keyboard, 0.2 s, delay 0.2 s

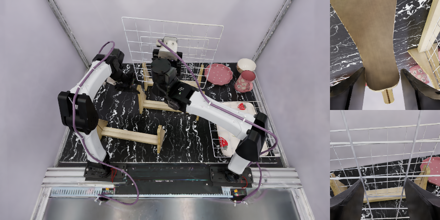R 14 459 507, 18 0 98, 98 0 -18, 48. L -153 689 539, 30 93 18, 18 -25 95, 43. Camera 854, -1 86 51, 100 1 0

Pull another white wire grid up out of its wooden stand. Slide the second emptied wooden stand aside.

R> d1 x43 L> x7
